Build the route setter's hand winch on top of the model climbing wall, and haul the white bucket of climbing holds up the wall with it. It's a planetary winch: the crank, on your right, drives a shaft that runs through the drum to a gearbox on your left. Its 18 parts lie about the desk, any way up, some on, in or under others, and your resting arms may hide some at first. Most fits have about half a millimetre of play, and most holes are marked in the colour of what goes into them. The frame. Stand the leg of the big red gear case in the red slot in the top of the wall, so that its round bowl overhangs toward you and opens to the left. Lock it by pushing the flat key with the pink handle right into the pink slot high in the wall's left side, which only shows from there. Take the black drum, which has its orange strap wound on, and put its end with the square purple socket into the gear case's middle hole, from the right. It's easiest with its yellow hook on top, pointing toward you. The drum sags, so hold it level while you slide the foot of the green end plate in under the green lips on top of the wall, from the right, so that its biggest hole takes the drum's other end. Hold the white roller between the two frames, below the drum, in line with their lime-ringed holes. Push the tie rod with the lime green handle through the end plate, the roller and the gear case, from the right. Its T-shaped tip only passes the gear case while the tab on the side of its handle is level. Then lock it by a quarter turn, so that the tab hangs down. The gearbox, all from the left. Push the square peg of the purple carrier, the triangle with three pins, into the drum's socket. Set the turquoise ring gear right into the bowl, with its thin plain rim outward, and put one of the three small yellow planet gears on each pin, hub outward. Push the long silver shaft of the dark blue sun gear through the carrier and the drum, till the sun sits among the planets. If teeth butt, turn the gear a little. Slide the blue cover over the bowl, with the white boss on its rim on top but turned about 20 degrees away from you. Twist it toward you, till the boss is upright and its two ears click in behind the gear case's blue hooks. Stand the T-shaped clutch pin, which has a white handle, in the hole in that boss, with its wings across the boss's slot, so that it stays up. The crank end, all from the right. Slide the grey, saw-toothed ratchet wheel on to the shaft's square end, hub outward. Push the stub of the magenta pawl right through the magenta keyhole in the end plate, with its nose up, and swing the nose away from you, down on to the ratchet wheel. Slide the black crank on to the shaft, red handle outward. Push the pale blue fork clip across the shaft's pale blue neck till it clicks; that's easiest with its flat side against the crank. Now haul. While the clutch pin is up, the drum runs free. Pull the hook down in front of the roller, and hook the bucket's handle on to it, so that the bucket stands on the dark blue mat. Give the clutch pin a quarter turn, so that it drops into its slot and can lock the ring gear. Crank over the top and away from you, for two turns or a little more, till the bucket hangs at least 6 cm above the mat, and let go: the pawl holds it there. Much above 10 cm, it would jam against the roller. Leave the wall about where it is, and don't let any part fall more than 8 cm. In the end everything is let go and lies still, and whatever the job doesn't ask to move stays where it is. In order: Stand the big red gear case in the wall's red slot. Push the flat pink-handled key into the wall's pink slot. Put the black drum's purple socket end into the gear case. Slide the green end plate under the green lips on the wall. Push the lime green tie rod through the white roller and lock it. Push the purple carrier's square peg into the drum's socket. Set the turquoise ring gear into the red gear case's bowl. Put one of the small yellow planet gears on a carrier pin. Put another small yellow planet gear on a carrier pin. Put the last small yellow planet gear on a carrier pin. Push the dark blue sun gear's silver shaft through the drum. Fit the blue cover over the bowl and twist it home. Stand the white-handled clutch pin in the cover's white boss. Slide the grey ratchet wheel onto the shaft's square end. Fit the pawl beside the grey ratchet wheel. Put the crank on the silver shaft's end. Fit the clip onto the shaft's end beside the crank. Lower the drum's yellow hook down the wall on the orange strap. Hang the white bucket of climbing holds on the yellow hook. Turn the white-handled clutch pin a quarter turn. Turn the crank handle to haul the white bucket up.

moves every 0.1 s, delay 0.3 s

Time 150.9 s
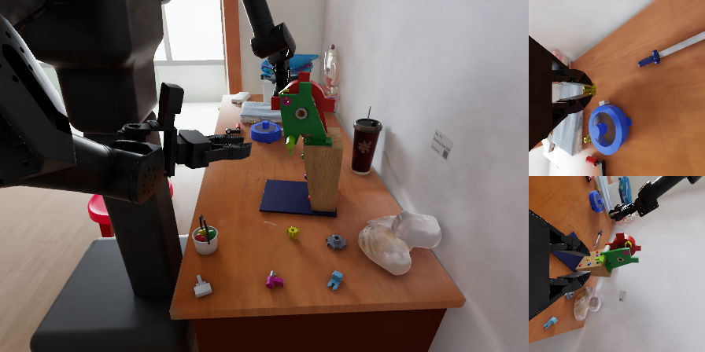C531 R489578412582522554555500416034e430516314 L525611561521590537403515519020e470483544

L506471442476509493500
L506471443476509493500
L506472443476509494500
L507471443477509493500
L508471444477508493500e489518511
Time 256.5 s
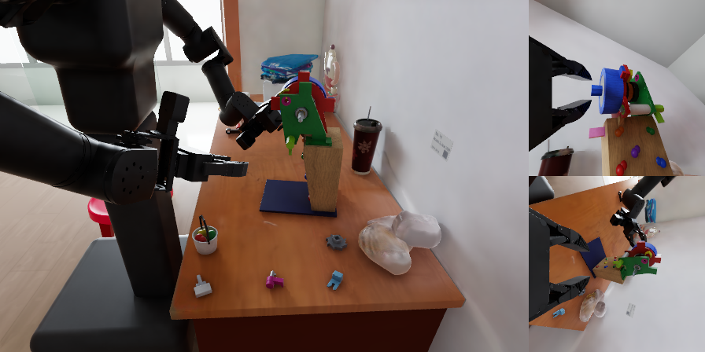C531 R483588402564544563574486435055e422502309 L521573479561442446560578484044e441543548

R490524469474480506500 L488500508485508529500
R490523470475480506500 L488500508485509529500
R490524470475480506500 L488499508485509528500
R489525471475480506500 L488499509485508528500
R488525471475480506500 L488499508485508528500
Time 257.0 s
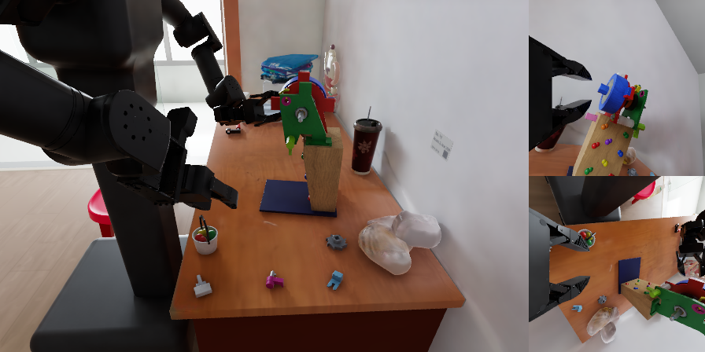C531 R474605383529582549596476483055e418493309 L513576485579469448503588453044e430531561

R486526471475480507500 L488499508485508528500
R487524475478482507500 L489499509485507528500
R487522478480485506500 L489500509486507528500
R489518481485489505500 L488500508486508528500
R490514488490492504500 L488499509485508528500
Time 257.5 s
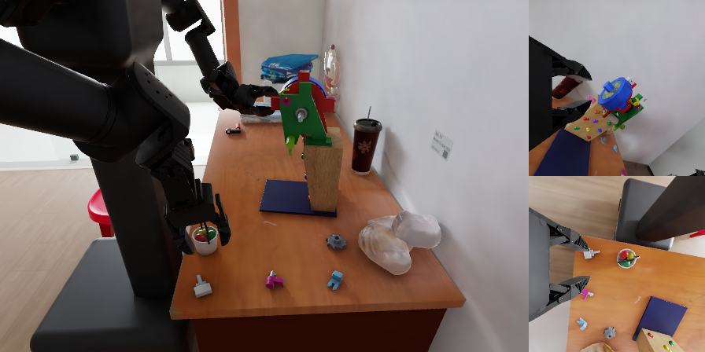C531 R469617368508598516596488524055e424498309 L508577489581495441457563436044e424520568

R496507493494496502500 L490499508487507525500
R497503499 L491499507489506522500
L493498505492504517500
L495499504494502512500
L498499501497501505500
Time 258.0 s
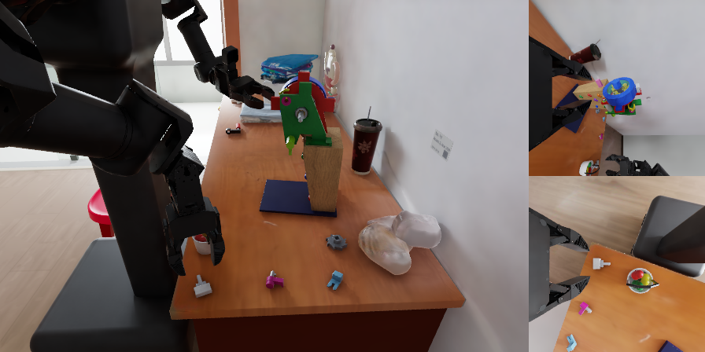C531 R465623361501600496591501540055e428506311 L502578493568517428426516434044e418511572

hold
hold
hold
R500507500
R500514500
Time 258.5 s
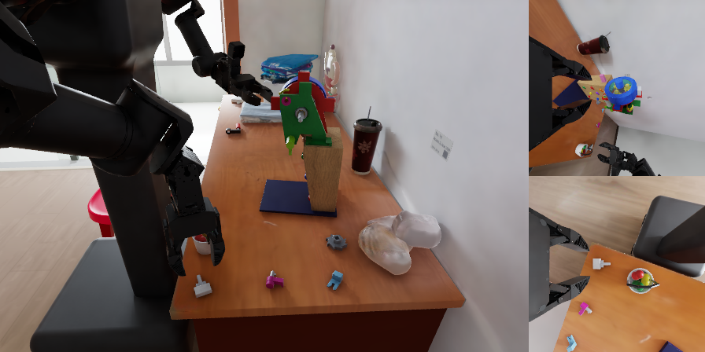C531 R465623361501600496592501540055e429507311 L500578494563521425423501436044e416508573

R500520500500501500500
R500523500
R499520500
R499516499
R499514499
R500514500
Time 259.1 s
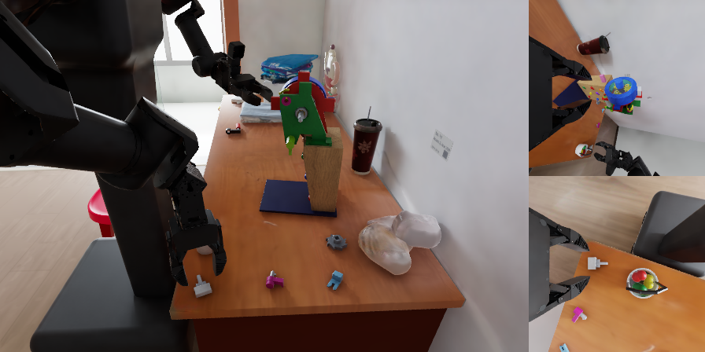C531 R465632361501600496592501540055e431512312 L500578494563521425423501436044e416508573

R499512501
R500511501
R499506501
R500502501
hold
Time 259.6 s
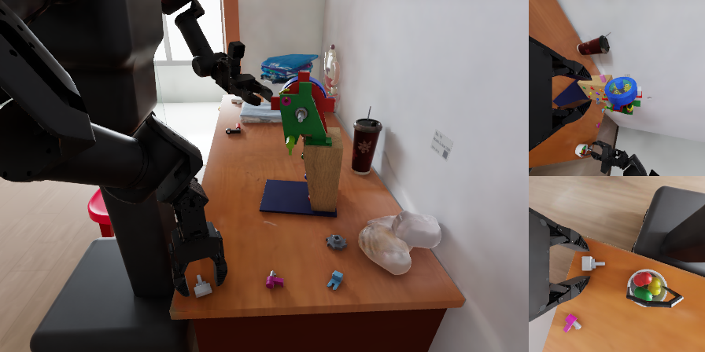C531 R465639361501600495592501539055e433516314 L500578494563521425423501436044e416508573

hold
R500500501501500500494
R500500501501500500494
R500500499500501499487
R500500500500501499487
R499499501500500500487
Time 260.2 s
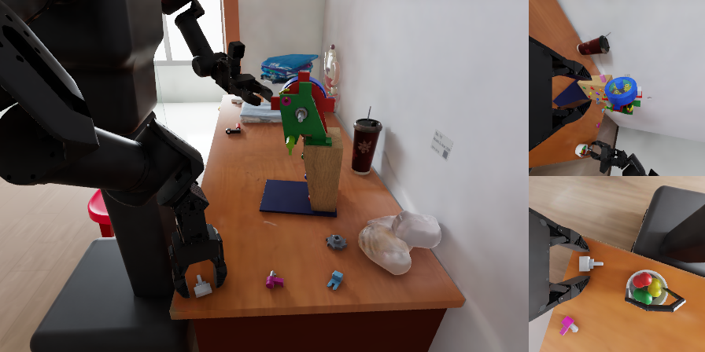C531 R465640361501600496592501539053e434517314 L500578494563521425423501436044e416508573

R500499501500500500487
R501500500500500500487
R501500500500500500487
R501500500500500500487
R501500500500500500494
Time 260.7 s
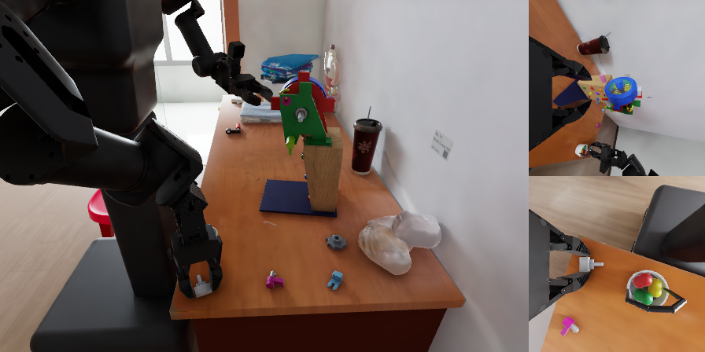C531 R465640361501600496592501539034e433517314 L500578494563521425423501436044e416508573

R501500500500500500494
R500500500500500500494
R500500500500500500504
hold
hold
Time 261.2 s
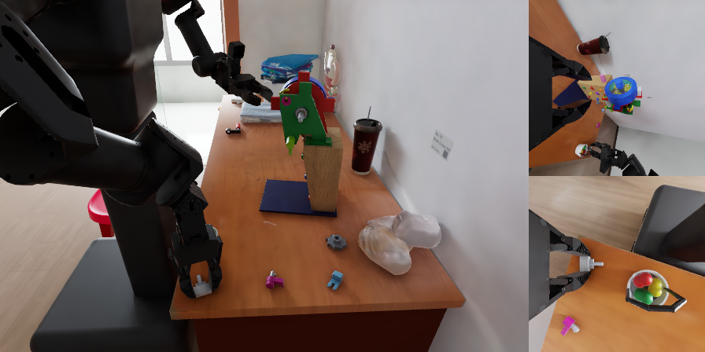C531 R465640361501600496592501539033e433516314 L500578494563521425423501436044e416508573

R500490500
R500481500
R509470503500498497500
R517462506500497495500
R534468512499494489500
R549478517499490484500
R551481520498489483500
R550480518497490483500
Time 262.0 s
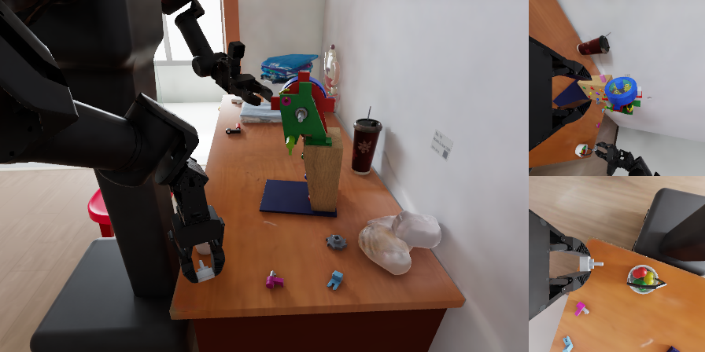C531 R470628362506600495590496542033e432511312 L500578494563521425423501436044e416508573

R548477518496491484500
R548475517495491484500
R547473517494492483500
R545471516493493483500
R543468517493493484500
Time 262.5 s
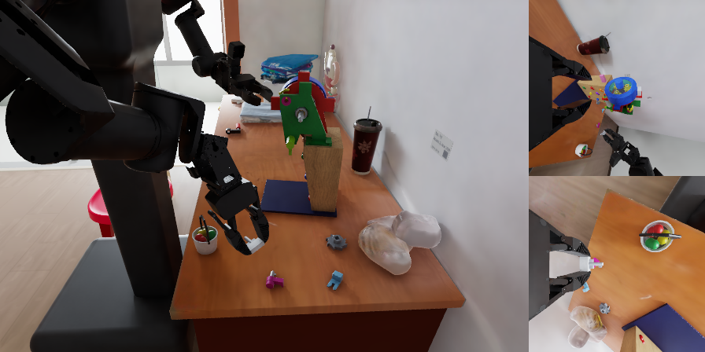C531 R496616372537593494576473560033e437515315 L500578494563521425423501436044e416508573

R543466516493494484500
R541463516492495483500
R538462515492496483500
R536459515492496484500
R535457515491497484500
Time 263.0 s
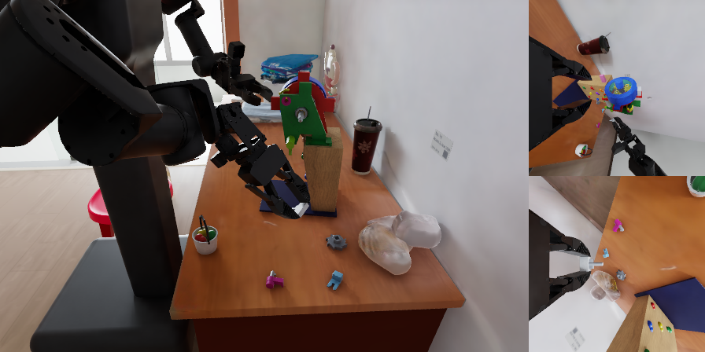C531 R520599380565575489557462573033e445520319 L500578494563521425423501436044e416508573

R533454515491498483500
R530453515491499483500
R527451514491500483500
R525449514492500483500
R522448513492501483500
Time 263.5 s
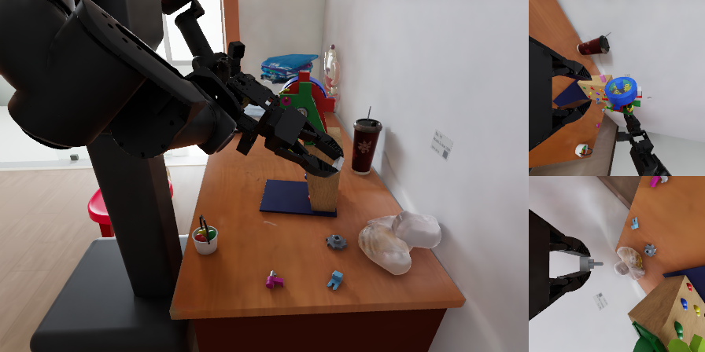C531 R537576388585550483540460582033e455522326 L500578494563521425423501436044e416508573

R520446513492502483500
R516445513492502484500
R513444512493503484500
R510444512494504483500e511502513
R507444512494504483500e510505513
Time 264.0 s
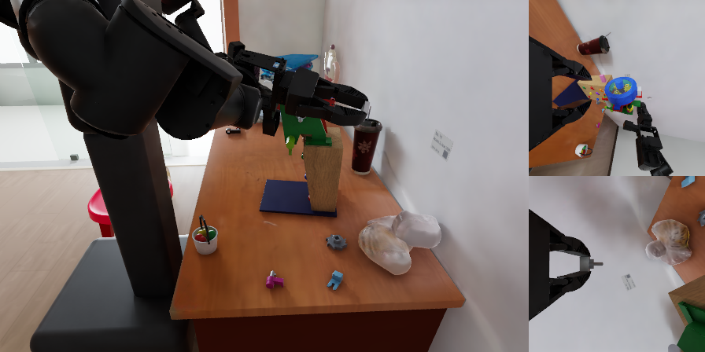C531 R548550395595519475530463588033e464522333 L500578494563521425423501436044e416508573

R502447511494505485500
R500446513495505485500
R498452518497504487500
R497462520498503491500e505517519
R496478525499501497500
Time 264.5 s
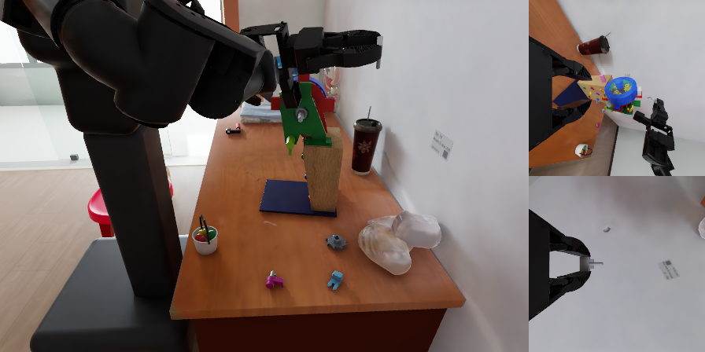C531 R552521401594487468526466590033e471522340 L500578494563521425423501436044e416508573

R495488531
R493494535499498502500e504521529
R493499535499498503500
R491502536499497503500
R490503537497497503500
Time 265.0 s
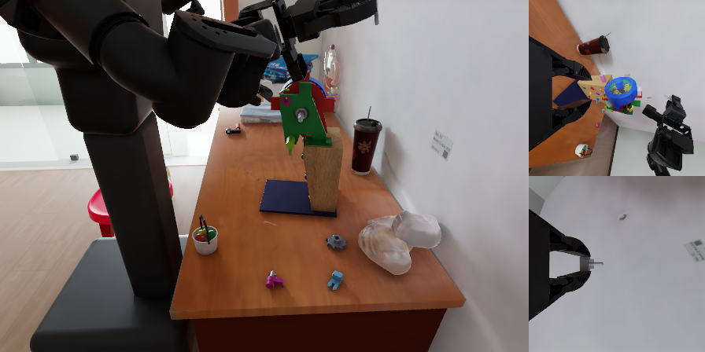C531 R550506416591477466526468591033e476528353 L500578494563521425423501436044e416508573

R486510539495498505500e495525535
R483514543494497507500e491528539
R480524544494496509500
R477527542493495509500
R475533540491495510500
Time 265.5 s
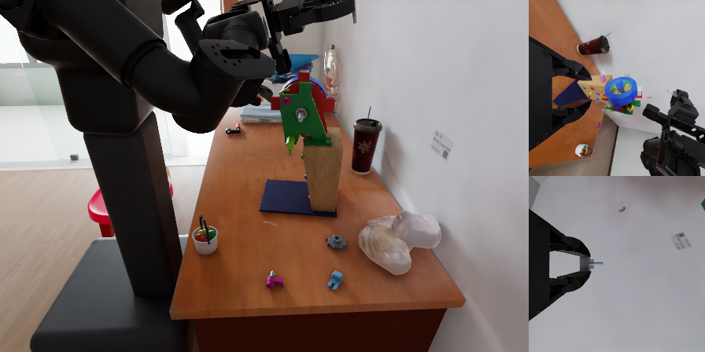C531 R543509437594482472523477595033e475538369 L500578494563521425423501436044e416508573

R473536538491494511500e478526529
R473537534492494510500e476524524
R475536529493495509500
R484532518495497506500
R492527508497498503500e478517504
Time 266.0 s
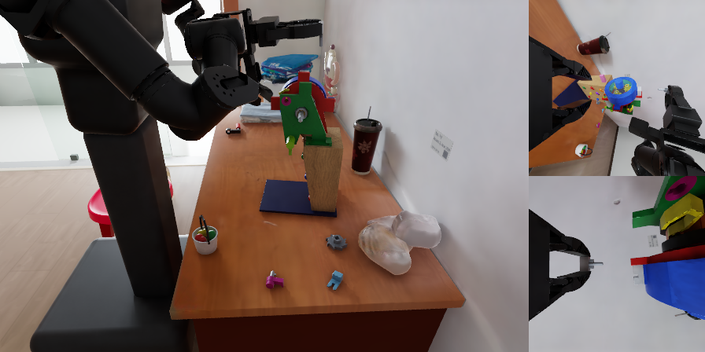C531 R532523456598493482517494598033e469548383 L500578494563521425423501436044e416508573

R497515503e482514502
R497509500
hold
hold
hold
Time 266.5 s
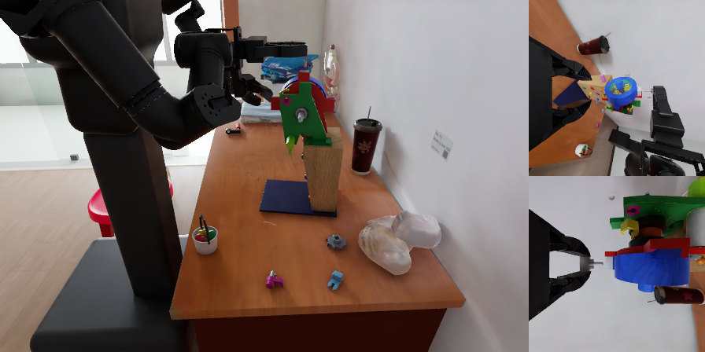C531 R526535462599499487513501599033e460555388 L500578494563521425423501436044e416508573

R500503500501500500500
R499505501502501500500
R499507501e485510503
R499507501e483511503
R499508499
R500504500
R500503500
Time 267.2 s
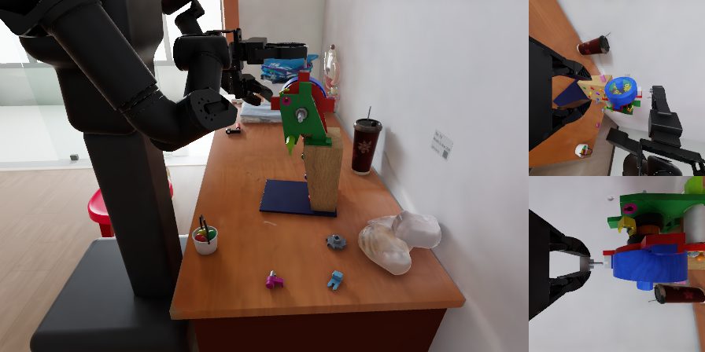C531 R526536463599499486514500599033e458557389 L500578494563521425423501436044e416508573

R500504500e488507502
R500506501e485508502
R499508500
R500505500
hold
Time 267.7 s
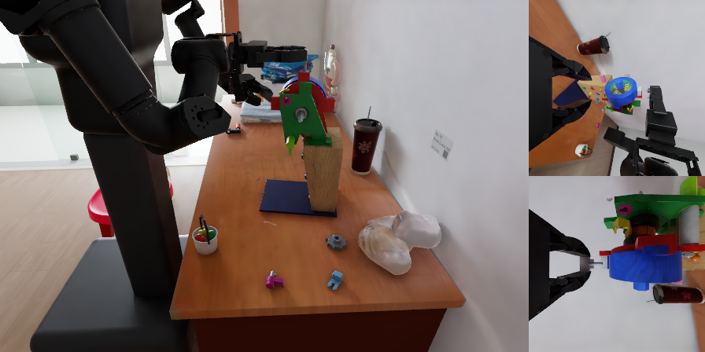C531 R526538462599499486514499599033e454559389 L500578494563521425423501436044e416508573

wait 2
R500506500
R500510500500501500500
R499512500500502500500
R499510501
R499506501e492504504
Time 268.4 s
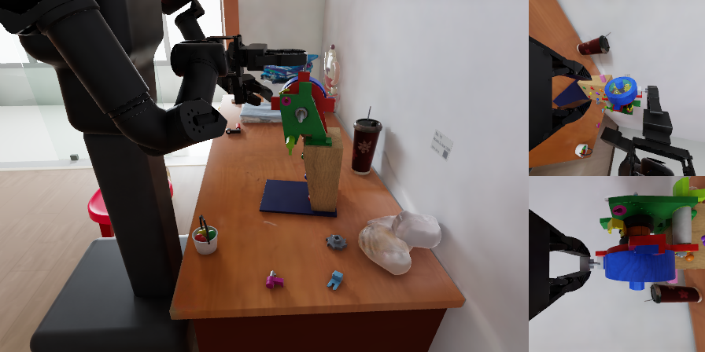C531 R526540462599499486514499599033e452560389 L500578494563521425423501436044e416508573

Re493503504
hold
hold
hold
R500501501499500501516
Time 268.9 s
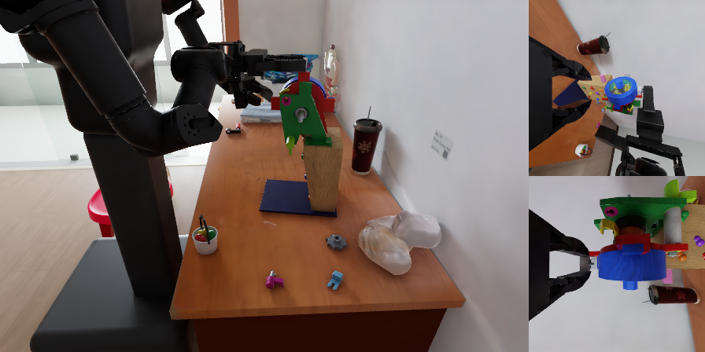C531 R526543462599499484516499599033e449561390 L500578494563521425423501436044e416508573

R500501501499500501516
R500499500500501500513
R500499499500501499505
hold
hold
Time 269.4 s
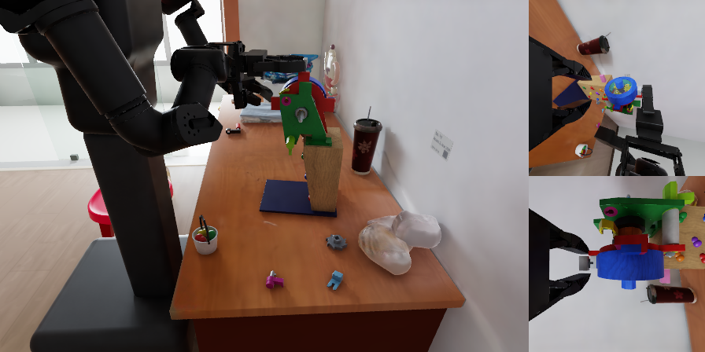C531 R526544463599500484516500599045e449561390 L500578494563521425423501436044e416508573

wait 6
R492499501
R484499502
R475501507501498501500
R472501509501497502500
R481505523502490506500e485506505
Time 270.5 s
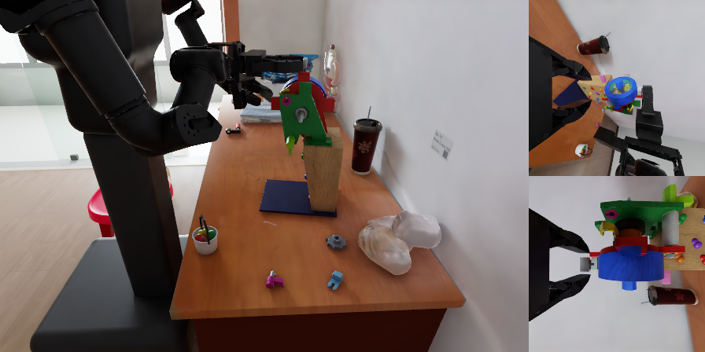C531 R524543462599499483517500599048e448562391 L500578494563521425423501436044e416508573

R492508536504482511500e490504505
R499509533506482512500
R503504528507485510500
R508501523508486509500
R511497520510487508500e518493491
